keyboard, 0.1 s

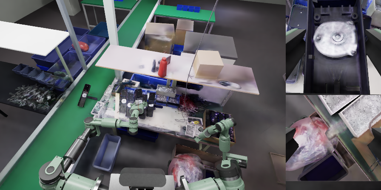R 474 1119 503, 0 96 27, 78 -17 60, 75. L -12 1010 746, 11 56 82, 98 -19 0, 61. Camera 1244, 1 77 63, 100 -2 0

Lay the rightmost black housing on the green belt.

L> a57 f12 w9 k1 q6 l1 x13
